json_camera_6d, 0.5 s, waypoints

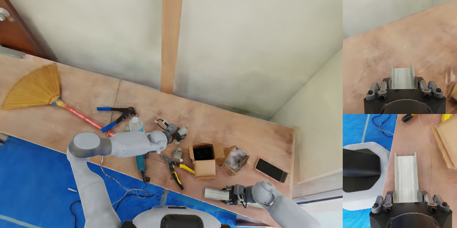R 273 450 1149, -44 35 83, 16 -87 46, 50. L 71 110 1289, 49 -7 87, 68 66 -32, 50. Camera 1242, 2 -46 -89
{"right": {"position": [0.273, 0.450, 1.149], "rotation": [-0.885, -0.333, -0.327, 0.161, -0.875, 0.457], "gripper": 0.050}, "left": {"position": [0.071, 0.110, 1.289], "rotation": [0.550, -0.749, -0.370, 0.679, 0.659, -0.324], "gripper": 0.050}}

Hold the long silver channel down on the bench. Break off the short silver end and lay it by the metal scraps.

{"right": {"position": [0.274, 0.450, 1.149], "rotation": [-0.884, -0.332, -0.328, 0.160, -0.876, 0.456], "gripper": 0.008}, "left": {"position": [0.078, 0.117, 1.316], "rotation": [0.551, -0.750, -0.365, 0.681, 0.657, -0.324], "gripper": 0.008}}
